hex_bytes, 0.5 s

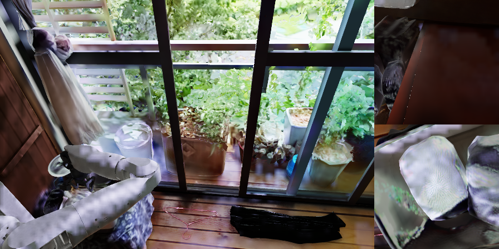R -595 1095 768, 5 97 -22, -93 12 34, 89. L -1001 862 578, -1 100 -2, -100 -1 6, 89. Camera 1707, -4 67 74, 100 7 0

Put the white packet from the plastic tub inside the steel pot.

7E177B82E87B8267F8000800800800800800800027
